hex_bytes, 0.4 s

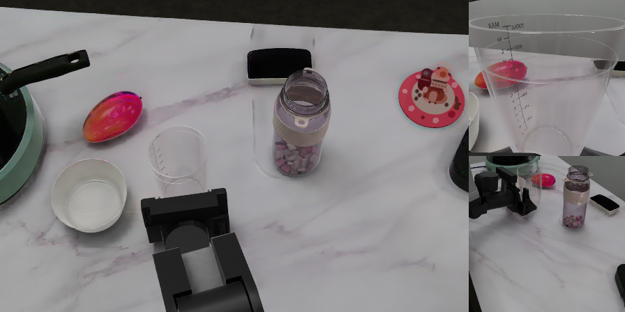R -78 1051 483, -14 20 97, 99 -1 15, 71. Camera 1066, 0 88 47, 100 0 0

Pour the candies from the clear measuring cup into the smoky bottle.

80B7FA80281080E800000
